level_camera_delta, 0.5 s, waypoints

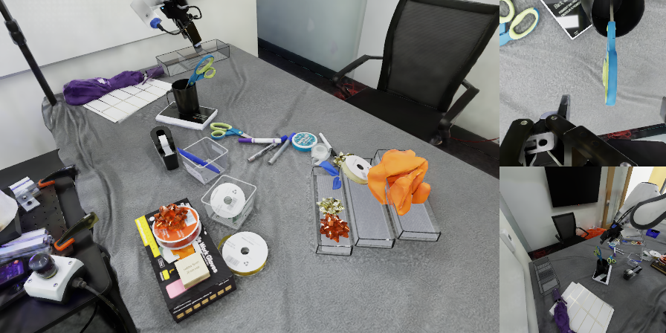R -193 346 956, 18 93 32, -51 -19 84, 88. Camera 607, -3 67 74, 100 5 0

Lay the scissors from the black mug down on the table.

R502601535501501498500
